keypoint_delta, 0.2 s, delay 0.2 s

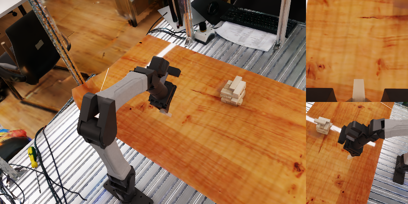R -136 904 748, 19 92 35, 85 3 -52, 21. Camera 1002, -15 74 65, 98 19 0

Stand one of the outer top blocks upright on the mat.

R458488497484517448470515453
